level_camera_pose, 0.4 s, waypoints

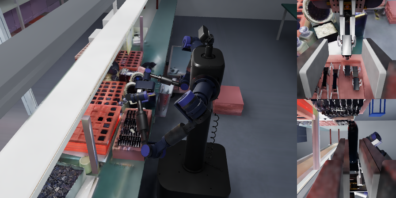R -47 1161 1707, -13 27 -95, 99 0 -14, 10. L -60 1099 1631, 12 53 84, 99 1 -15, 33. Camera 1277, 0 56 83, 100 0 0
R488790677487527405599500486010 L485775658512553584599501485033

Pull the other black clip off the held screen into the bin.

R488790677487527405599500486000 L487778664511553584599502486032
